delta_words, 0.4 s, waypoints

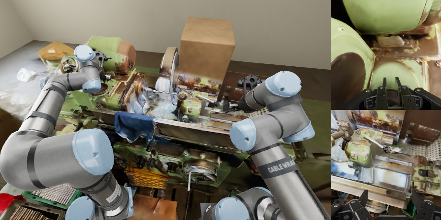R 330 535 485, 0 89 46, 100 0 1, 88. L -382 573 773, -14 84 53, 98 20 -5, 21. Camera 1114, 0 74 68, 100 -1 0

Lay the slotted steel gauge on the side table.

L right 3 up 28 away 1 tipaway 1 open 45
